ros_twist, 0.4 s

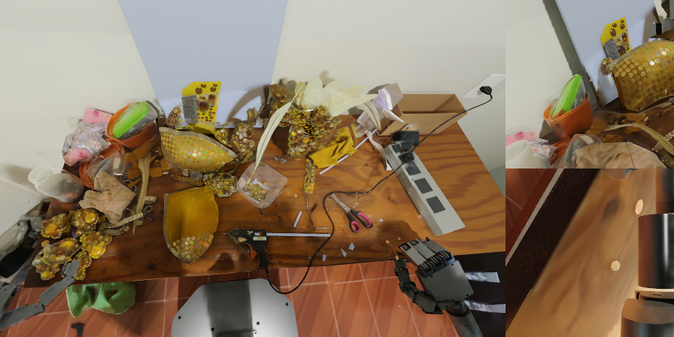R 315 -482 18, 57 22 -80, -82 5 -57, 0, tips -61 -81 124, -60 -96 120, -31 -89 86, -6 -90 65. L 364 430 177, 94 0 -35, -1 -100 -2, 129, tips -62 47 147, -95 192 126, -73 218 119, -11 105 32. Camera 304 17 674, 43 -12 -90, -9 -99 9

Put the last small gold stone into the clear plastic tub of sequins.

right_twist: {linear: {x: 0.021, y: 0.047, z: 0.032}, angular: {x: 0.00, y: 0.00, z: 0.00}}
right_gripper: {position: 0.000}
right_thumb: {thumb_x: 0.000, thumb_y: 0.000, thumb_z: 0.000}
right_index: {index_x: 0.000, index_y: 0.000, index_z: 0.000}
right_middle: {middle_x: 0.000, middle_y: 0.000, middle_z: 0.000}
right_ring: {ring_x: 0.000, ring_y: 0.000, ring_z: 0.000}
left_twist: {linear: {x: 0.000, y: 0.000, z: 0.000}, angular: {x: 0.00, y: 0.00, z: 0.00}}
left_gripper: {position: 0.129}
left_thumb: {thumb_x: 0.000, thumb_y: 0.000, thumb_z: 0.000}
left_index: {index_x: 0.000, index_y: 0.000, index_z: 0.000}
left_middle: {middle_x: 0.000, middle_y: 0.000, middle_z: 0.000}
left_ring: {ring_x: 0.000, ring_y: 0.000, ring_z: 0.000}
